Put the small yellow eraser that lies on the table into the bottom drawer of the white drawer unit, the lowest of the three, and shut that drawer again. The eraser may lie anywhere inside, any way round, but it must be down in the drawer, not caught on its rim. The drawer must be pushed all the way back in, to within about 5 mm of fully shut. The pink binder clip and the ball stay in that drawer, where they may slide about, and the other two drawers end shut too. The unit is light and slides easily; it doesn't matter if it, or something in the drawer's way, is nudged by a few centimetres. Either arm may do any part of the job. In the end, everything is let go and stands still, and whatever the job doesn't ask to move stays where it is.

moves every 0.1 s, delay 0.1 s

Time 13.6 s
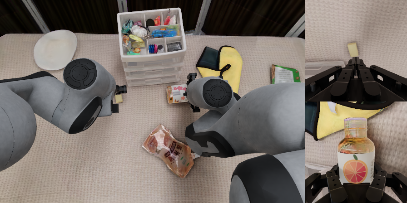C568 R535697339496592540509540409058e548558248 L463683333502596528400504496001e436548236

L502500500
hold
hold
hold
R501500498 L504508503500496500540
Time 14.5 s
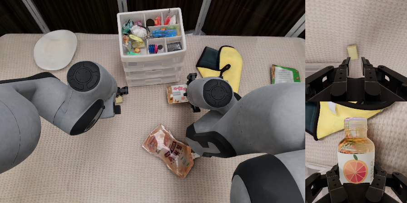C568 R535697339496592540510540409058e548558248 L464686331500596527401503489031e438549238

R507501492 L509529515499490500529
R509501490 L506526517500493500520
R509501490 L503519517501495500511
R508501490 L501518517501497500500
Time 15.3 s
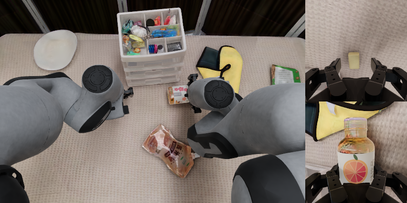C568 R536697338496592540510540409058e548558248 L466696333497597525402502481060e442555244

R505501493 L504514514
R504501494 L503515514
R503501495 L503515514
R501501497 L503512513
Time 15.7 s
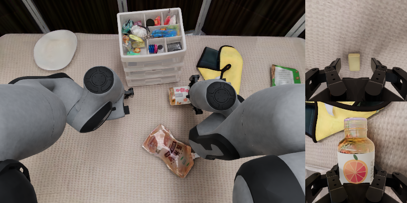C568 R538697337496591540509540409058e548557248 L466698333497597525402502481060e443556246

R499501498 L503510513
R498501499 L504508512
R498501500 L504506512
R498501500 L504506511
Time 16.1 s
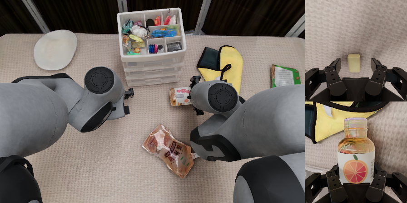C568 R538697337496591540509540409058e549557248 L466699334497597525402502481060e443557247

R498501500 L503506511
R498501500 L503506509
R498501500 L502505507
R498501500 L501503504
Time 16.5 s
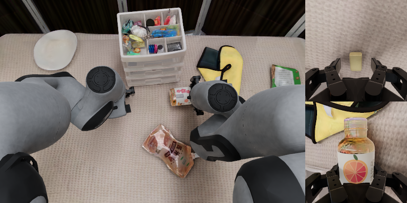C568 R538697336496591540509540409058e548557248 L466700336497596526402503480060e444558248

R498501500 L500501502
R498501500
R498501500 L499498499
R498501500 L499498498
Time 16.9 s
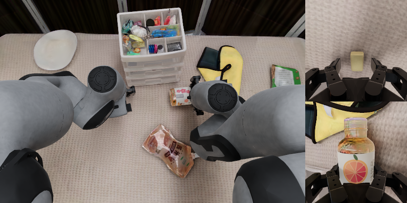C568 R538697336496591540509540409058e548557248 L467701337497596526402503479060e445560249

R498501500 L500498498
R498501500 L500498498
R498501500 L500498498
R498501500 L500498498
R498501500 L500498498
R498501500 L500498498
R498501500500500500528 L500498498500500500460
R498501500500500500528 L500498498500500500460
R498501500500500500528 L500498498500500500460
R499499503500500500521 L499498498500500500460
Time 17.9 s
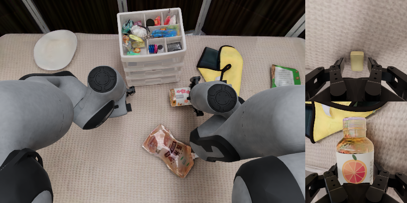C568 R538698335496592539510539409072e548557248 L467701337497596526402503480038e445559249

R500496506501500500513 L499498498500500500463
R501494509 L499499498499500500472
R501493509 L499499497499500500476
R501493509 L499500497499500500476
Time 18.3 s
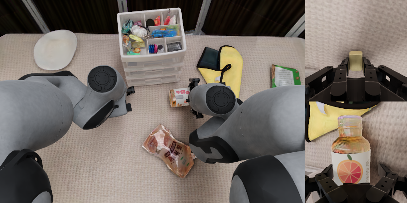C568 R537699335496592539510539408085e548558248 L467701337497596527402503480024e444559249

R501494508 L499500498499500500476
R501495505
R501497502
R501499500
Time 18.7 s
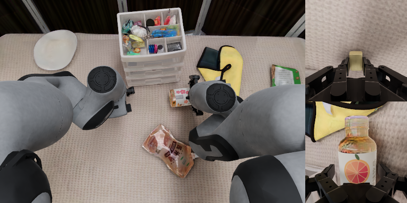C568 R537697337496591540510540409085e548558248 L467700337497596526402503480024e444559249

R502499499
R501499498 L499494500
R501499498 L500488500
L500481498500501500490
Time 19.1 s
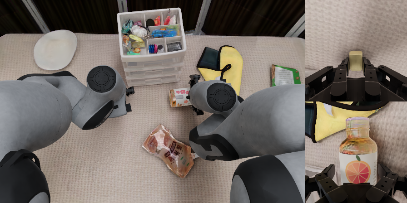C568 R538697337497591540509540409085e548558248 L466700337497597526402503479024e444558248

R499499498 L500475495501502499490
L499470491501504499490
L496467487501504498490
L496474489501504498490
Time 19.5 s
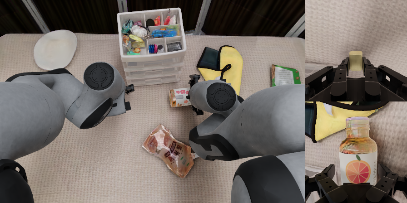C568 R537697337497592540510540409085e548558248 L467692336499596528402504482024e441554244

L491477490501503498490
L489481492501503498490
L489484494501503498490
L490486495501503498490
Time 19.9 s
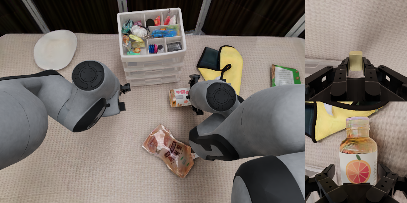C568 R537697337497592540510540409085e548557248 L464686334501596529401506484024e438550239

L493490497501503498490
L495492498501503498490
L496493499501502498490
L496493499501502498490
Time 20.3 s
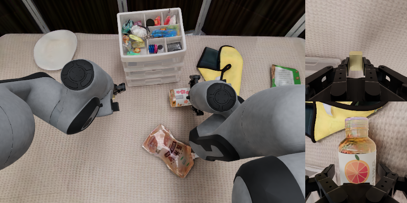C568 R538697336497592540510540409085e548557248 L461683333503596529401507487024e435548236

L496492500501502498490
L496492500501502498490
L497494500
L499496500
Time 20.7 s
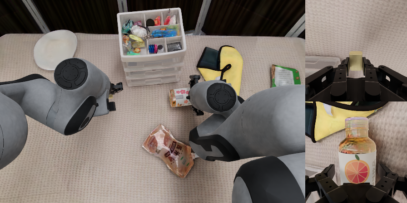C568 R538697336497592540510540409085e548557248 L460681333504595529401508488024e434547235

hold
hold
hold
hold
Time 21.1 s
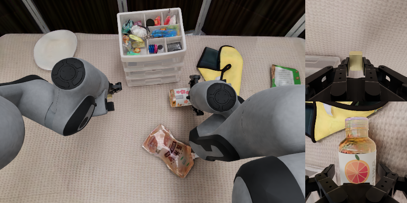C568 R538697336497592540510540409085e548557248 L460680333505595529401508488024e433547234

hold
hold
R501492496
R501483491
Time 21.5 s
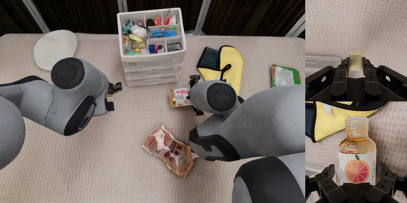C568 R538697336497592540510540409085e549556247 L460680333505595529401509489024e433547234

R502472484
R502463478
R501461477
R498462477500498498500
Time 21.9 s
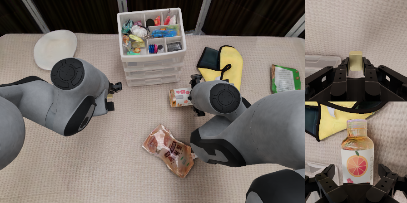C568 R537689333496591541509541409085e550552241 L460680333505595530401509489024e433547234

R492472482501491494500
R485481487502485491500
R479490492502480488500
R474496497502478486500
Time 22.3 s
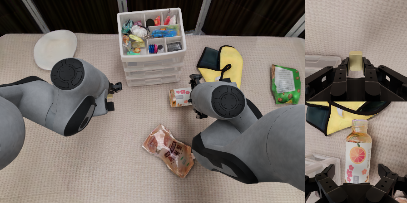C568 R534682329496591542522542412085e549547233 L460680333505595530401509489024e433547234

R473498500503477485500
R474498504504477484500
R474498508505476484460
R474499512505476485460
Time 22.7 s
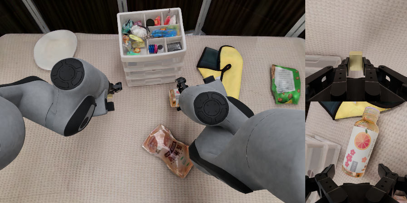C568 R526680327498590544547540421082e542546231 L460680333505595530401509489024e433547234

R474501513505476485460
R474502514505476484460
R474502514505476484464
R472502514505475484473
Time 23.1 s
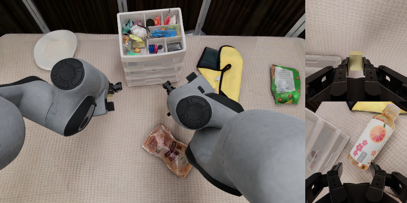C568 R518679328500588547569534436047e536547229 L460680333505595530401509489024e433547234

R472501515505475484481
R473501515506475484490
R475503516506475484500
R476504516506475484500
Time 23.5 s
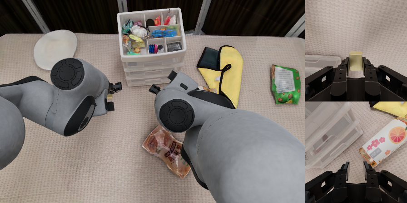C568 R510679329500586550586525456028e529549229 L460680333505595530401509489024e433547234

R476508517506475485500
R478510518506475486500
R479518523505475486500
R478526527505475485500e434554510
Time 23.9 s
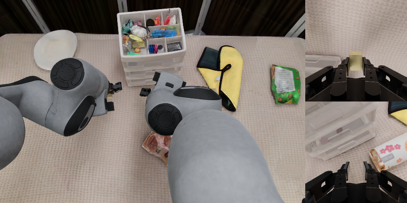C568 R505680331499584554596516477028e519554229 L460680333505595530401509489024e433547234

R483523524504481489500e447547510
R487525524504483490500
R489524523504485491500
R490522524504486492500
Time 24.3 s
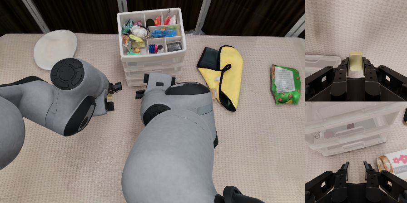C568 R502687335498583555600506493028e508564231 L460680333505595530401509489024e433547234

R490519522504488493500e472538509
R490516520504489494500e479532508
R490513517503490496500
R490511514502491497500
